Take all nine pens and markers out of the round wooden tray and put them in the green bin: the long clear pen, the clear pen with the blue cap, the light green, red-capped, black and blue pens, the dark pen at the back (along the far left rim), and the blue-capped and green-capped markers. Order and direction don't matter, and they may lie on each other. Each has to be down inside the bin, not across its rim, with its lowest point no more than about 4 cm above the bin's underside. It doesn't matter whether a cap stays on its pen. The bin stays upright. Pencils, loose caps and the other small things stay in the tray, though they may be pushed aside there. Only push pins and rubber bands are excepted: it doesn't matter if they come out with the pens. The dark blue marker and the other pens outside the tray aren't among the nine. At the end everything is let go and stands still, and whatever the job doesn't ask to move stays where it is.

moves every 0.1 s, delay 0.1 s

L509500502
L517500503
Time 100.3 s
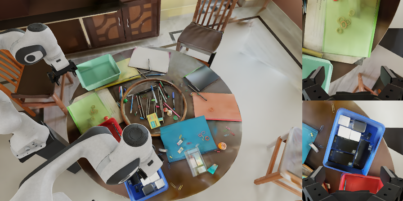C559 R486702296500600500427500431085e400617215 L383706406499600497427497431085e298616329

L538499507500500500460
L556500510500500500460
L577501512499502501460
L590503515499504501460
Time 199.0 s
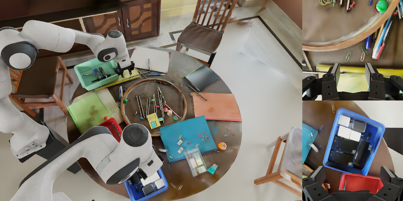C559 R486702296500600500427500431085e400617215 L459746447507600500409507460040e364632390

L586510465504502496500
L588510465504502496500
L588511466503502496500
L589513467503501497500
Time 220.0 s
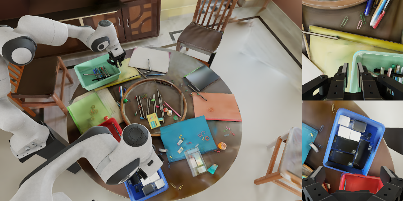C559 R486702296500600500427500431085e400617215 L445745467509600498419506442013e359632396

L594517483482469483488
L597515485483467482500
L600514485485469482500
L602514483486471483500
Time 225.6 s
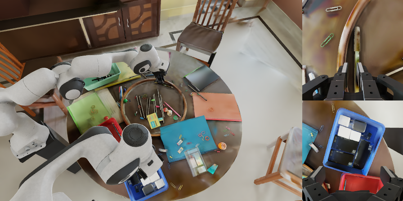C559 R486702296500600500427500431085e400617215 L518764450532595504467515407015e394685392

L500507506
L499506506
L500503504
L501501502
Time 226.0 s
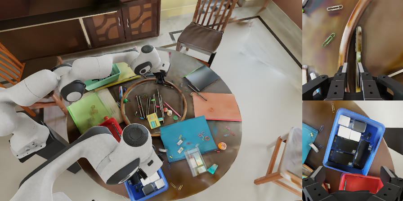C559 R486702296500600500427500431085e400617215 L518765451531595506467517407015e394688391

hold
hold
hold
hold
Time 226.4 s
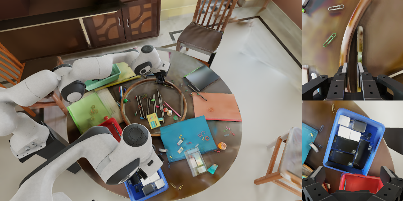C559 R486702296500600500427500431085e400617215 L518765451531595507467517407015e395688391

hold
L498505498500501500500
L495509496499502501500
L494511495
L494512496
L496510496
L496508497499502500500
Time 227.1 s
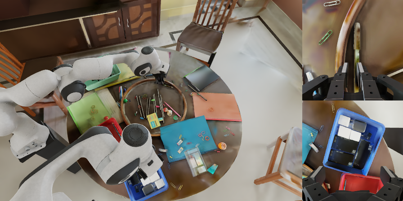C559 R486702296500600500427500431085e400617215 L517768450529595506467516407015e395688391

L498506498
L499505498
L500505498
L501506499
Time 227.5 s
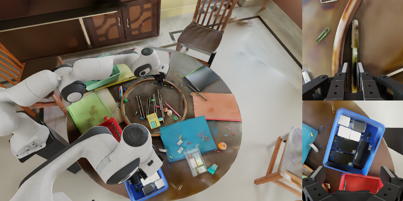C559 R486702296500600500427500431085e400617215 L516770450529596505467515407015e395689391

L501506499
L502505499
L503505500
L503504500
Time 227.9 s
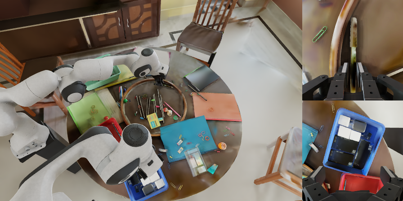C559 R486702296500600500427500431085e400617215 L516771450528596505467515407015e395689391

L502505499
L502506499
L501506499500502499485
L501507499500502499485
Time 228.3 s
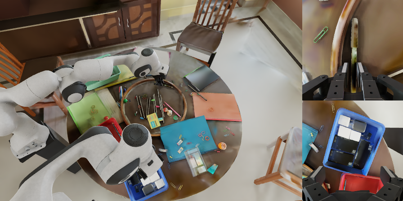C559 R486702296500600500427500431085e400617215 L516771450529596506467515407013e395690391

L501507498500502499489
L501507498500502500492
L501507498500502500492e500507500
L501506498500502500492
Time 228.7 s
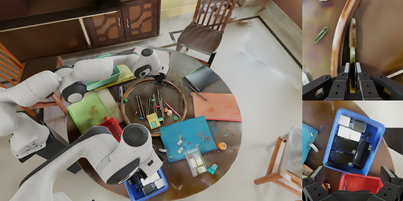C559 R486702296500600500427500431085e400617215 L516771450529596506467515407009e395690391

L501506498
L501506498
L501506498
L501506498
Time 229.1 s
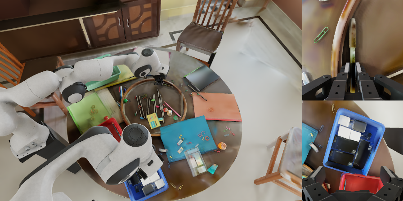C559 R486702296500600500427500431085e400617215 L516771450528596506467516407009e395691391

L501506498
L501506498
L501506498
L501506498
L499500498
L497493497
L492479497
L487465496
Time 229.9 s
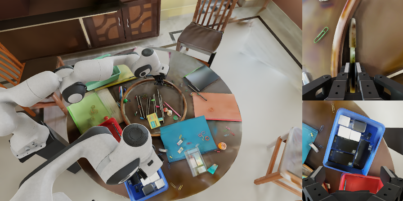C559 R486702296500600500427500431085e400617215 L516771450528596506467516407009e394690391

L473449497
L458438498
L434441500498505501492
L413449499497509502492
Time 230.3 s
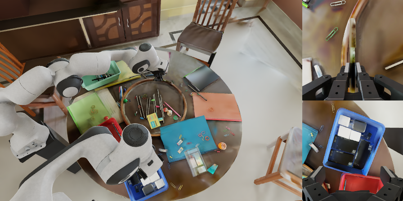C559 R486702296500600500427500431085e400617215 L512756455531595509468519407009e390672392

L393468495495514505491
L378492488493518508491
L372512482491522509491
L375517481491525508491
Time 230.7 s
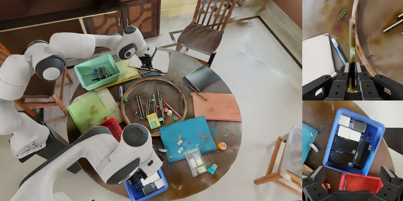C559 R486702296500600500427500431085e400617215 L491743462530595505457518411009e379651395

L385506486492527506491
L392494491494528504491
L396486492494529504491
L398484492494529503491
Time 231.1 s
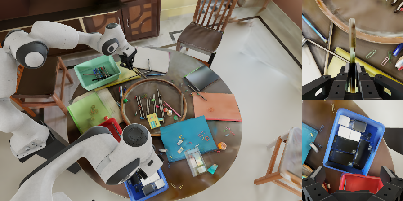C559 R486702296500600500427500431085e400617215 L459748466522597492436508424009e364638399

L400484492494527503491
L402486493494525502491
L404489493494520501491
L405492493495517501491
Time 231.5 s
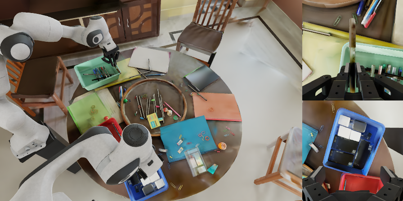C559 R486702296500600500427500431085e400617215 L426745472513598483417502444009e351630399

L407502493496512500491
L408511494497508500491
L424529491497505499491
L441544489498503499491
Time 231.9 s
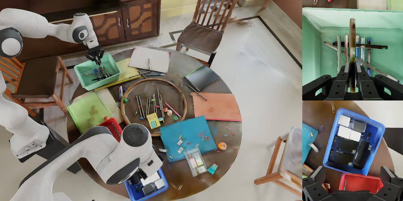C559 R486702296500600500427500431085e400617215 L402747475510597480413499451009e343627399

L468550487499502498491
L488553486500502497491
L500545488500502497491
L503536490500502497491
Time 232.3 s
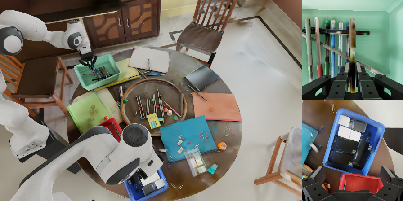C559 R486702296500600500427500431085e400617215 L390761474509597479413498452009e341629402

L503521492500502497491
L503509493501502497491
L503502494501501497491
L503499494
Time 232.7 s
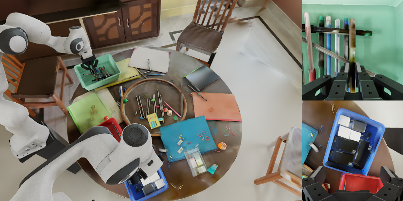C559 R486702296500600500427500431085e400617215 L390768474509597478412498452009e342632406

L503499493
L503499493
L501499492
L500499493
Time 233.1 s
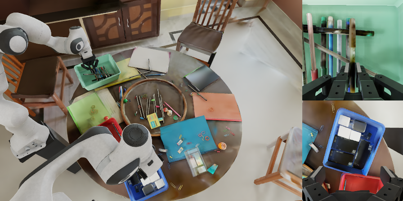C559 R486702296500600500427500431085e400617215 L391768474511597479412499452009e342632406

L499498494
L498496496
L499496498
L499497499
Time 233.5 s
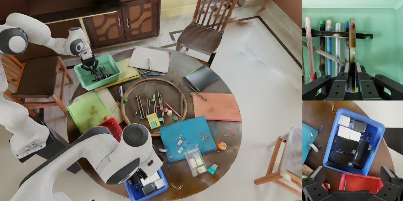C559 R486702296500600500427500431085e400617215 L391769472512597479412500453009e342632405

hold
hold
hold
hold
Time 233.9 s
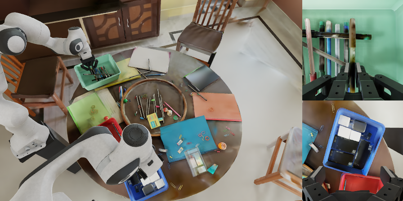C559 R486702296500600500427500431085e400617215 L391768472512597479412500453009e342631404

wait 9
L500501501500500500514
L500500501500500500511
L500490502500500500511
L500479502
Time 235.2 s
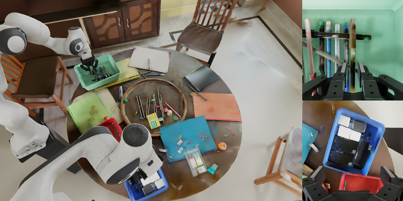C559 R486702296500600500427500431085e400617215 L391768472512597479412500453019e342630404

L499455503
L498432502
L496411501498500501520
L494399499498500501520
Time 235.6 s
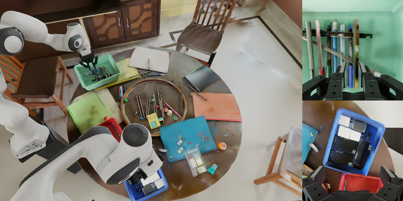C559 R486702296500600500427500431085e400617215 L392758474512597480412502453022e340628400

L492405498498499501516
L492416496498499502508
L492438494498499502500
L493456494497499502500
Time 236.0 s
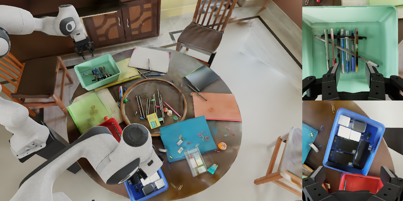C559 R486702296500600500427500431085e400617215 L391729476513597481411503454040e337620390

L494475494497498502500
L494487495497498502500
L494494495497498502500
L494495495497498502500
